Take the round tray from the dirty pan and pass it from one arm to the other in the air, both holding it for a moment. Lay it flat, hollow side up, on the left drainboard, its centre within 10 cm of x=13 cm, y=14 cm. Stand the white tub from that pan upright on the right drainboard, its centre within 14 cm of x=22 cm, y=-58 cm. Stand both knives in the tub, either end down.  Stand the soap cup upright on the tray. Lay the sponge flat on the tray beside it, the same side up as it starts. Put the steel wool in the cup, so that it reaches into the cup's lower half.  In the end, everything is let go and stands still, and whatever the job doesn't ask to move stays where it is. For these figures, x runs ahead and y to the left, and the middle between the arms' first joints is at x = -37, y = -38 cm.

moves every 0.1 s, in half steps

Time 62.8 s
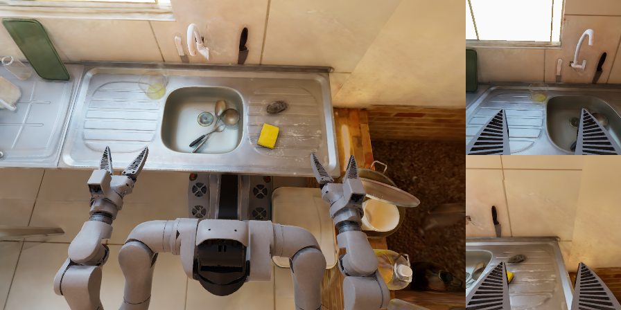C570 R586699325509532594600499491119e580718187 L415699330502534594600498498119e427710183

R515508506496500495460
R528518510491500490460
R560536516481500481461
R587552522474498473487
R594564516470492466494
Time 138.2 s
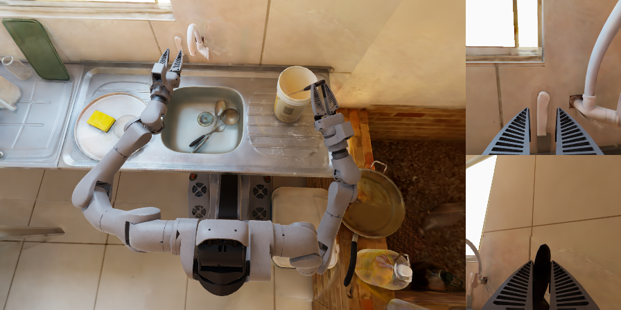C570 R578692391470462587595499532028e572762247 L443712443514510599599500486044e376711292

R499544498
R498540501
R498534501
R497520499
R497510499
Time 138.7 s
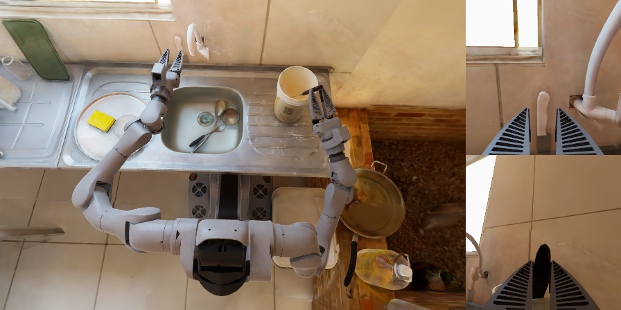C570 R579699390470462588595499532028e569762245 L443712443514510599599500486044e376711292

R496506499
R496506501
R496506501
R498504501
hold
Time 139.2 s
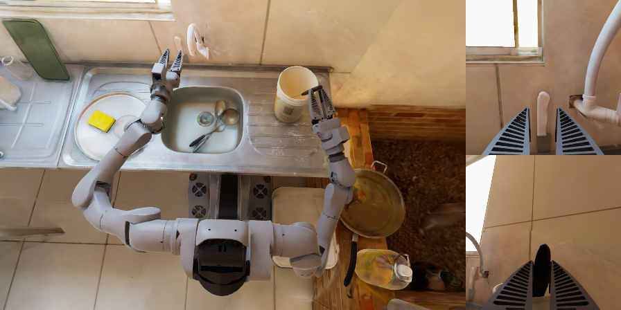C570 R578699391470462588595500532028e569762244 L443712443514510599599500486044e376711292

hold
hold
R500500500500500500525
R500500500500500500525
R500500500500500500522
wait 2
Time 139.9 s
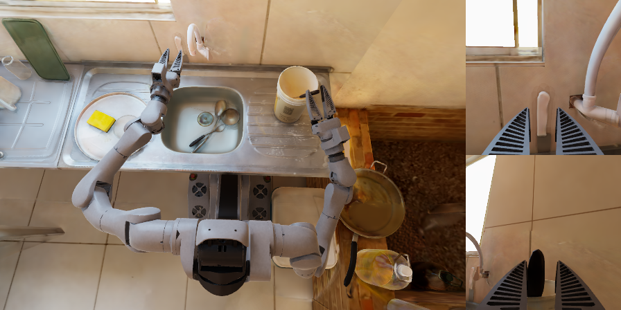C570 R578699391470462588595500532049e569762244 L443712443514510599599500486044e376711293

hold
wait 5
R505498484 L502502514
R511496469 L503502528
R531492433 L507502548
R545490407496500499500 L507500561
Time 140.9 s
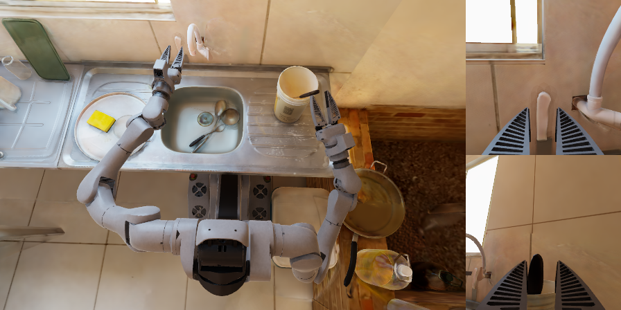C570 R583698381470462588595500532049e570760238 L444713449514510598599500486044e379712297

R562502400484502495500 L507498554
R571512403474502492500 L506494544
R576522412469502489500 L505496528
R581526421465502488500 L504498518
R573524434467502490500 L502500514e511510509
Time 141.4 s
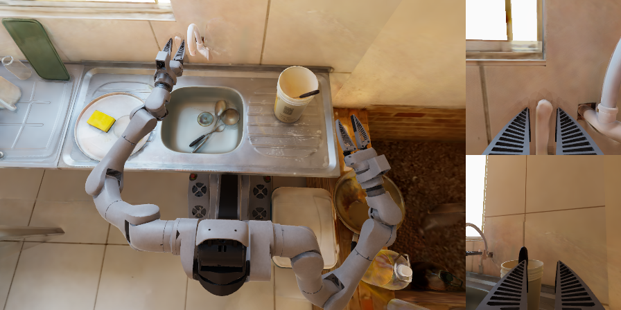C570 R603700358471485594596499529049e582749219 L445713458514509599599499486044e383714303

R560522445472500492500 L502502512
R541514463481500494500 L502502508500500500460
R525510479488500496500 L501502502500500500460
R509502489 L500502500501500502476
R503498495 L500502500501500502477
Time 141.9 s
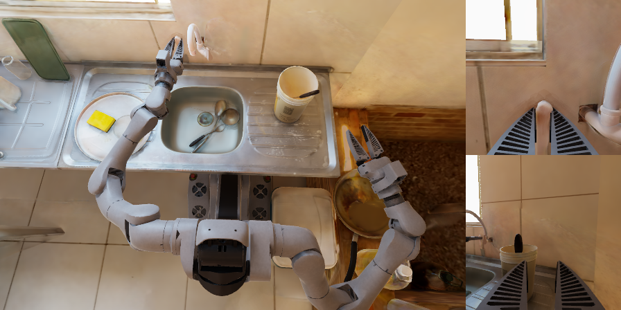C570 R611703351471498596596499529049e590741214 L445713459514509599599499486024e384715304

L502502499500500500477
R500496500 L502502499500500500477
R500496500 L500502500
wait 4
L500480500
L500460500
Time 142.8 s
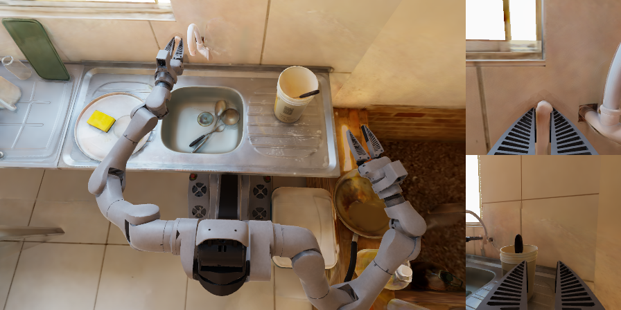C570 R611702351471498596596499529049e590741214 L445712459514510599599500486024e384714305

L501412497
L501376496
L501358483
L501360472504502499490e501470516
L501400426508506499490e480500471
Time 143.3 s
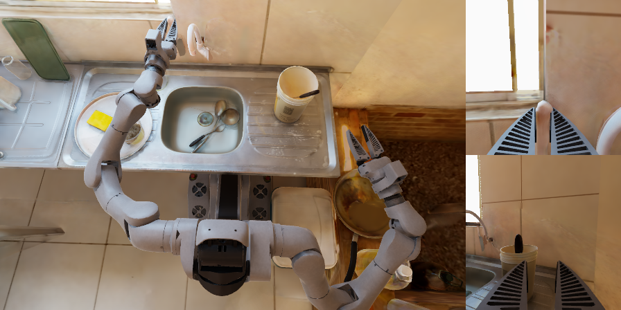C570 R611702351471498596596499529049e590741214 L444683454514507599599499486024e382707306

L506448384510508499490
L505490368506508500490
L504496370506508500490
L504498379506508500490
L508506384506510498490e482540401
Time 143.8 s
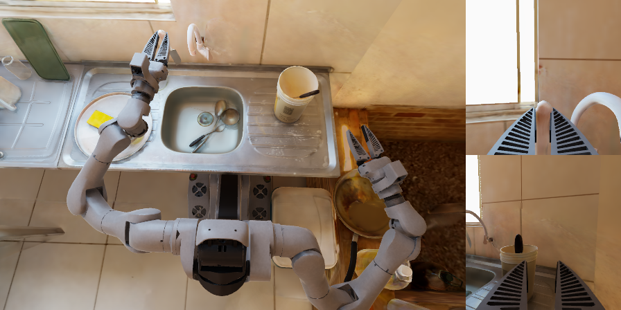C570 R611702351471498596596499529049e590741214 L443671423520496598598500480024e373710284

L524504387504514499490e495552413
L537504389501516497490
L559492403503520497490
L574482417504524499490
L593470438502528499490
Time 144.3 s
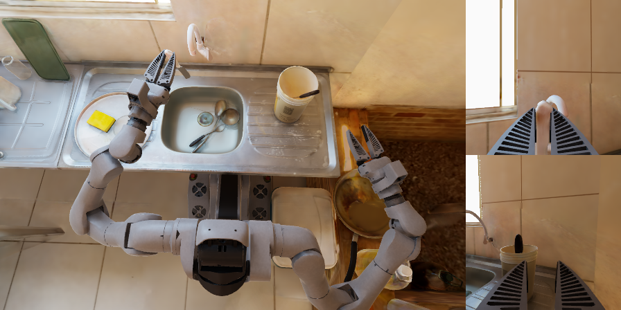C570 R611702351471498596596499529049e590741214 L455667399535491593594500465024e373718270

L606462452502532499490
L622448468502534499490
L627442482502534499490
L618434487504532501490
L610434489506530498490
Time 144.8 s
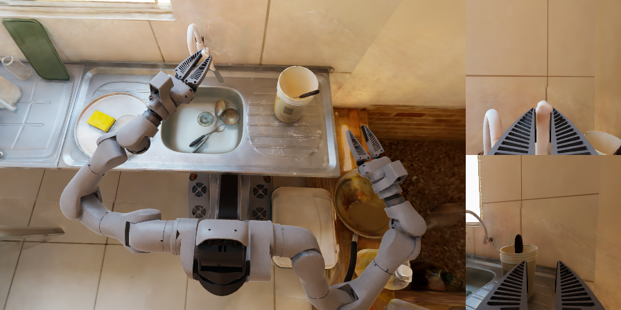C570 R611702351471498596596499529049e590741214 L486660393561493579579499439024e372705283

L596438492504524499490
L588440492504520501490e515446571
L599438495504522501490
L614436494504524501490
L626438499503524503490
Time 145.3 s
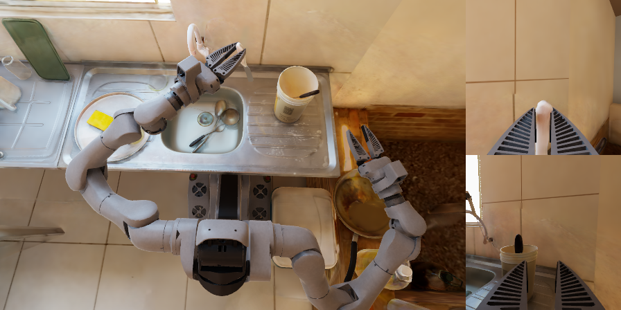C570 R611702351471498596596499529049e590741214 L513653393576496565565499424024e379694305

L633446502501522504490
L638454505500520506490e602474618
L637462508498518507490e610468605
L626474507496516506490
L609476504497514505490
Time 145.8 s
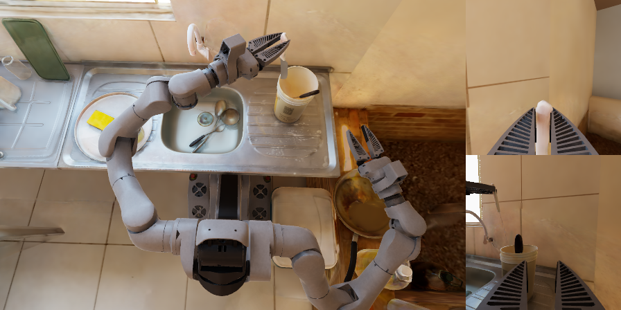C570 R611702351471498596596499529049e590741214 L545648397585503553553499415024e401687329

L575480503499510504490
L546484500499506503490
L521488499
L508492498
L501496497
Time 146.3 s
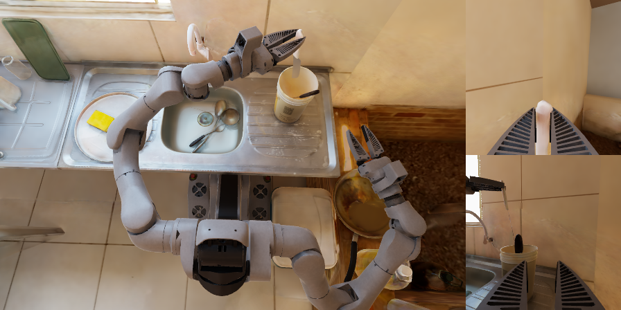C570 R611702351471498596596499529049e590741214 L553646397587504550550499413024e408683333

Le505506503
hold
hold
hold
hold
L499516503
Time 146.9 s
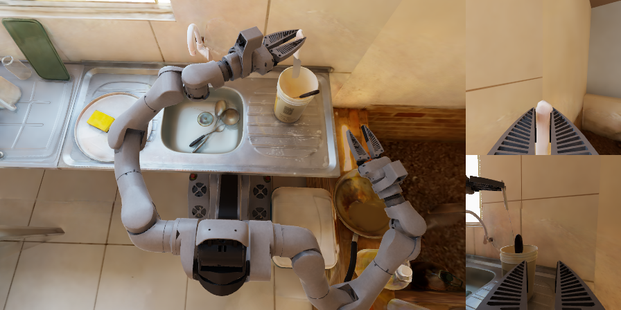C570 R611702351471498596596499529049e590741214 L553647397587505550550499413024e409684333

L501532502
L506570498
L508596498
L508614498499502503490
L506614498
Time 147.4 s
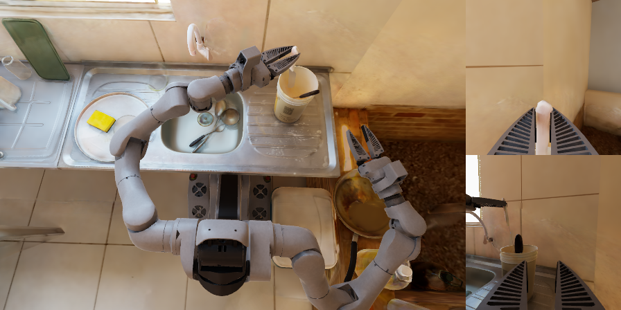C570 R611702351471498596596499529049e590741214 L554666398586505550550501413024e406696331

L506614498e499586479
L506614498e503590476
L510608492
L508596493
L504568494
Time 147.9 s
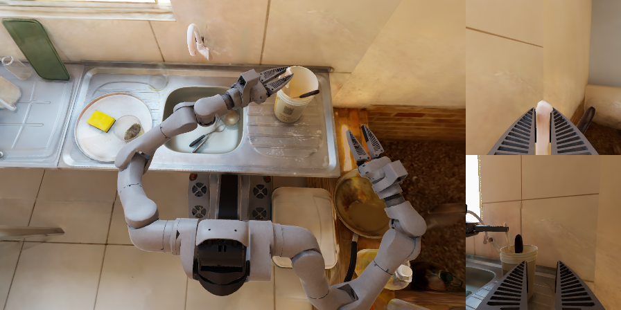C570 R611702351471498596596499529049e590741214 L555692399586506550550501413024e405712326

L503550495
L503536495498500501490
L503536495
L503528497e503526489
L503524495e503526489
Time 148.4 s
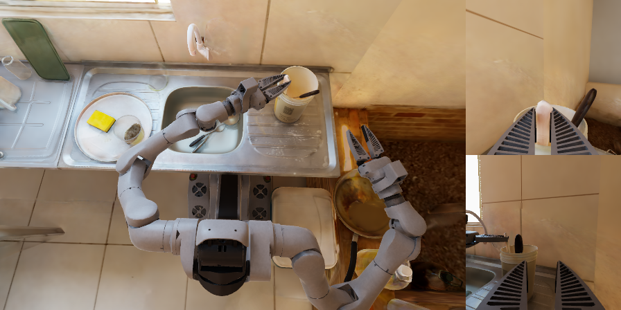C570 R611702351471498596596499529049e590741214 L555701398586507550550500414024e405717323

L504516494
L503506495
L503498497
L503498497
L503498497
L503498497
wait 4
L500500500500500500527
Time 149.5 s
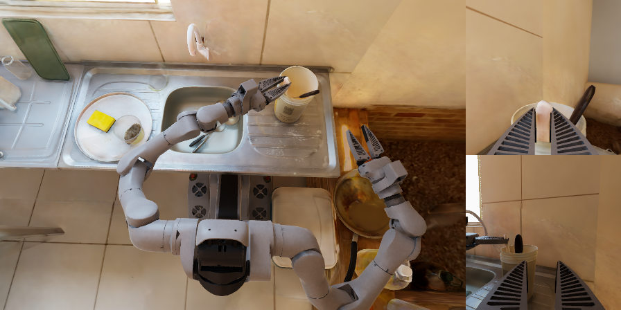C570 R611702351471498596596499529049e590741214 L555702398586507550550500413024e405718323

L500500500500500500527
L500500500500500500525
L500500500500500500505
hold
hold
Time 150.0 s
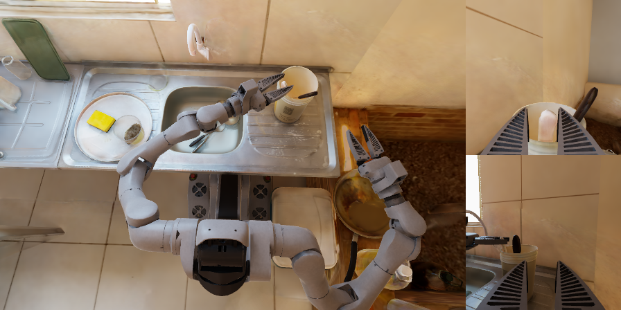C570 R611702351471498596596499529049e590741214 L555702398586507550550500413050e405718322

hold
L487496492
L474492485
L445484468
L421484452
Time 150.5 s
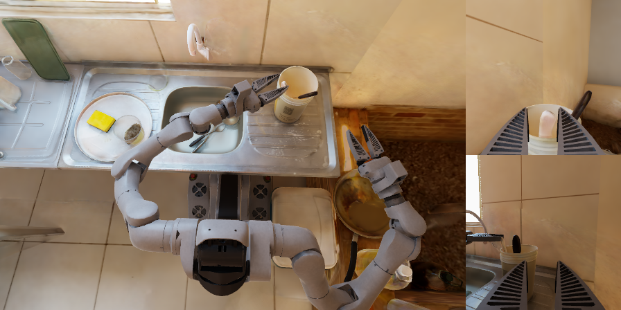C570 R611702351471498596596499529049e590741214 L547698394587505550550500413050e399718318

L421490452
L432498459e444498445
L453502471e463502459
L475510475
L489508485
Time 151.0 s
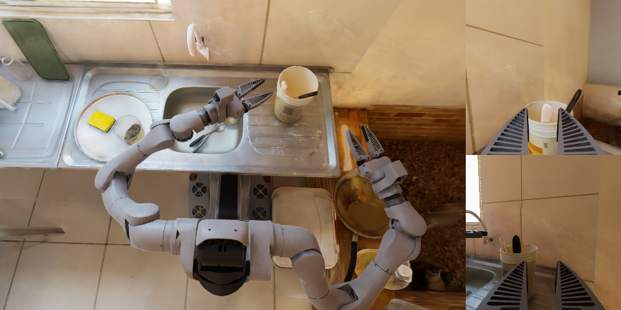C570 R611702351471498596596499529049e590741214 L535695387586506550551500414050e388716309

L498506492
L501504496
L501502496
L501502496
L501502496
hold
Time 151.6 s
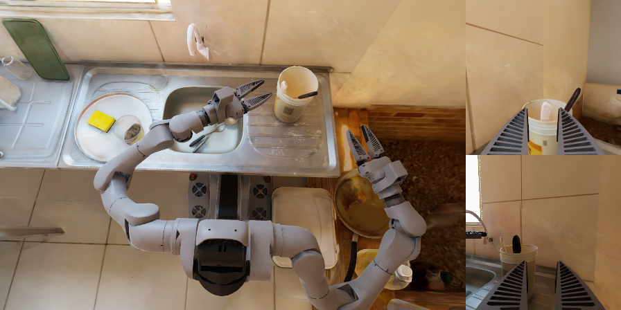C570 R611702351471498596596499529049e590741214 L534696386586506550550500414050e387716308

hold
hold
hold
hold
hold
